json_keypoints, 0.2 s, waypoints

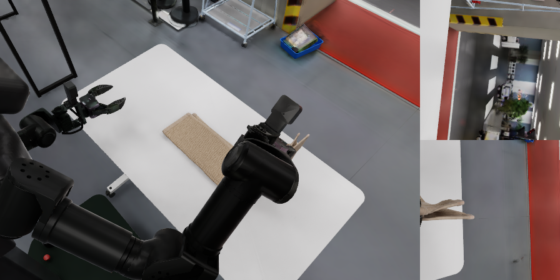R 575 -448 391, 71 -1 -71, -2 -100 -1, 9. L 475 243 148, 99 -5 -9, -4 -99 12, 96. Camera 66 -680 1168, 40 41 -82, 72 -69 0
{"right": {"points": [490.3, -447.5, 476.1, 575.4, -433.9, 391.4, 574.9, -462.7, 391.1]}, "left": {"points": [355.5, 249.8, 159.4, 472.3, 185.8, 155.5, 477.3, 300.8, 141.4]}}

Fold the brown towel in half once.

{"right": {"points": [490.3, -449.2, 477.0, 575.3, -440.9, 392.1, 574.8, -460.9, 392.0]}}
